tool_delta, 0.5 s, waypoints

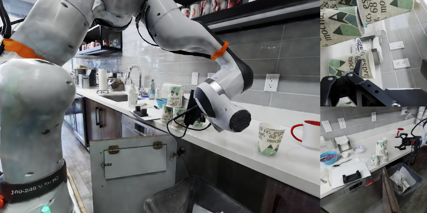R 190 138 758, -12 4 99, 19 -98 6, 88. Camera 297, 1 21 98, 100 -3 0

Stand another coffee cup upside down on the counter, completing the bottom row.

R448485504513507587501
